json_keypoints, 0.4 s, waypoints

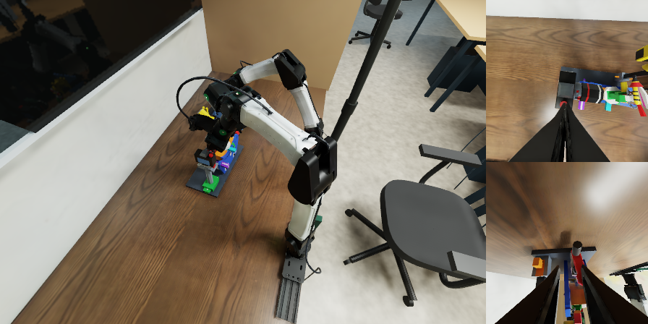R 390 -220 67, -2 54 -84, -100 5 6, 31. L 367 88 256, 49 3 -87, 5 -100 -1, 0. Camera 117 508 782, 19 -59 -79, -95 -31 0
{"right": {"points": [392.7, -284.7, 167.8, 415.5, -221.1, 65.4, 365.0, -218.5, 68.3]}, "left": {"points": [307.5, 83.9, 360.2, 367.1, 77.6, 255.7, 366.1, 97.5, 255.9]}}

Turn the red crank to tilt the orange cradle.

{"right": {"points": [383.7, -290.3, 169.7, 410.0, -230.4, 66.0, 360.1, -228.8, 66.3]}, "left": {"points": [307.6, 84.0, 360.3, 367.2, 77.6, 255.8, 366.2, 97.6, 255.9]}}
